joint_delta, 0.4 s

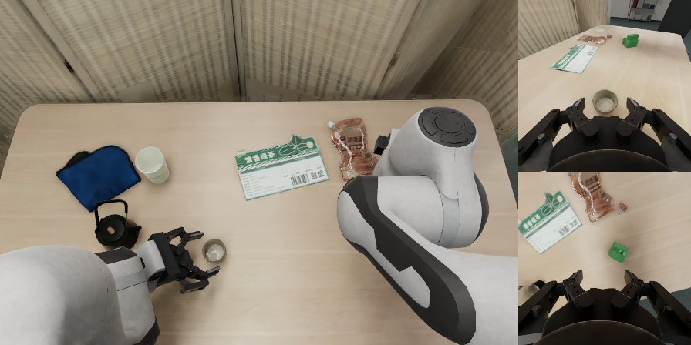R joints -4 -10 3 -147 1 137 -27, 434 -262 191, 0 0 -100, -35 -94 0, 85. L joints -39 17 34 -155 -112 124 118, 398 98 52, 33 -73 -60, -91 -42 0, 85. Camera 213 -20 903, 41 -2 -91, -6 -100 -1

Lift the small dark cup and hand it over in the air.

L501553482526474483510500
